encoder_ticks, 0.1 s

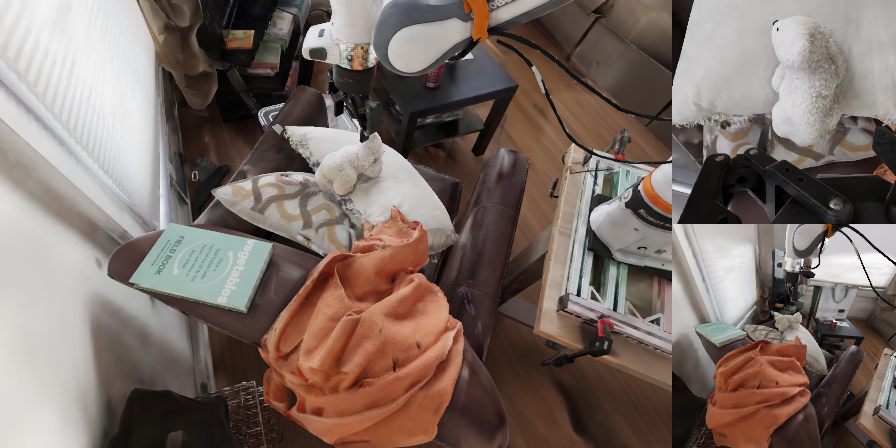R joints 16 26 -2 -94 1 120 -48, 655 163 510, 1 -1 -100, -87 49 -1, 89. Camera 443 675 1047, 22 -46 -86, -90 -44 0
2226,2339,2027,980,2063,3410,1500,89

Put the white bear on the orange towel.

2224,2389,2027,946,2066,3499,1496,89
